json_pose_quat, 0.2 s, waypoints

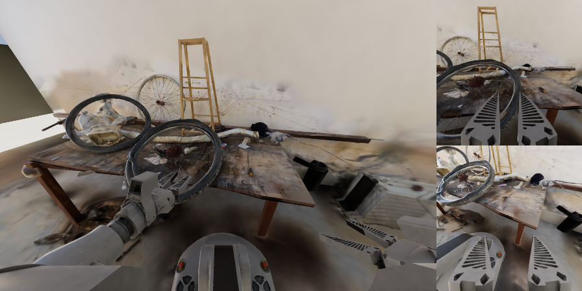R 88 -362 139, 72 24 -64, 32 -95 0, 119. L 250 175 222, 93 -26 -26, -27 -96 1, 50. Base. Camera -118 26 578, 87 0 -50, 0 -100 0
{"right": {"position": [0.088, -0.362, 0.139], "rotation": [0.067, -0.895, -0.147, -0.416], "gripper": 0.119}, "left": {"position": [0.250, 0.175, 0.222], "rotation": [0.085, 0.786, -0.106, 0.603], "gripper": 0.050}, "base": [0.000, 0.000, 0.000]}

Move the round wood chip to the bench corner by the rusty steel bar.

{"left": {"position": [0.250, 0.175, 0.221], "rotation": [0.085, 0.787, -0.106, 0.602], "gripper": 0.051}, "base": [0.010, -0.001, 0.015]}
